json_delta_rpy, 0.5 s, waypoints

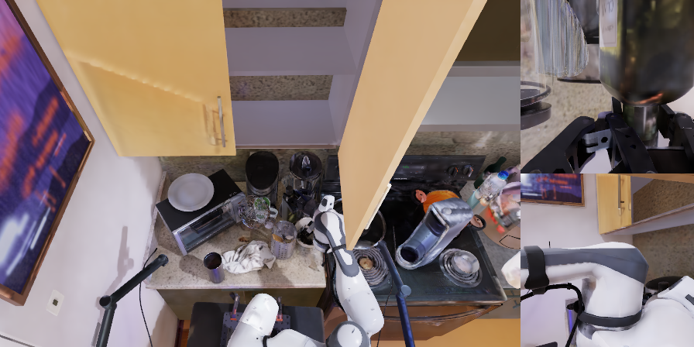R 568 -150 321, 69 71 -15, -72 69 -3, 29. Camera -254 -26 1528, 61 0 -79, 0 -100 0

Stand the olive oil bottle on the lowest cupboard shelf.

{"arm": {"position": {"x": -4.0, "y": -40.0, "z": 154.2}, "rotation": {"roll": 2.2, "pitch": 0.1, "yaw": -36.1}, "grip": 0.00}}
